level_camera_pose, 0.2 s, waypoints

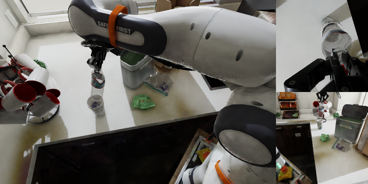R -175 456 454, -23 97 -8, -28 -14 -95, 15. Camera 789, -1 81 59, 100 1 0
R456614363477597492472486405015

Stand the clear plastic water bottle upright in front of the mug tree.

R456614363478597492472486405000
